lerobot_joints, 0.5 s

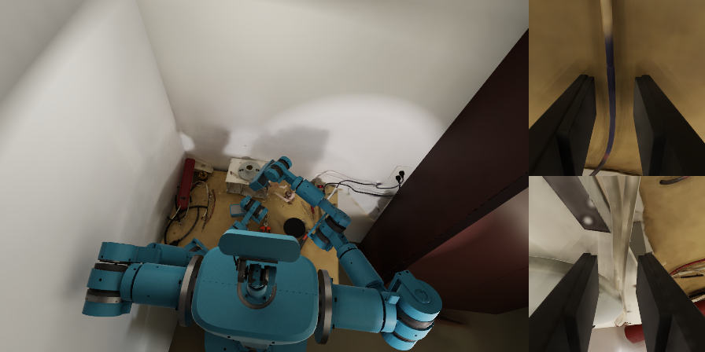R joints 159 -113 30 44 53 -70 -7, 585 86 129, 21 45 -86, -90 43 0, 20. L joints -106 -112 -59 87 -157 100 138, 466 110 15, 30 7 -95, -23 97 0, 20. Camera -153 -16 1260, 57 4 -82, 10 -99 3
{"right_j1.pos": 159.0, "right_j2.pos": -112.6, "right_j3.pos": 29.6, "right_j4.pos": 44.3, "right_j5.pos": 52.7, "right_j6.pos": -69.9, "right_j7.pos": -7.4, "right_grip.pos": 28, "left_j1.pos": -106.2, "left_j2.pos": -112.2, "left_j3.pos": -59.2, "left_j4.pos": 87.2, "left_j5.pos": -156.7, "left_j6.pos": 99.6, "left_j7.pos": 138.0, "left_grip.pos": 28}

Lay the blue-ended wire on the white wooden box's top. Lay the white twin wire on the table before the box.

{"right_j1.pos": 159.0, "right_j2.pos": -112.6, "right_j3.pos": 29.6, "right_j4.pos": 44.3, "right_j5.pos": 52.7, "right_j6.pos": -69.9, "right_j7.pos": -7.4, "right_grip.pos": 26, "left_j1.pos": -105.8, "left_j2.pos": -112.6, "left_j3.pos": -59.8, "left_j4.pos": 87.0, "left_j5.pos": -156.0, "left_j6.pos": 99.1, "left_j7.pos": 138.4, "left_grip.pos": 0}
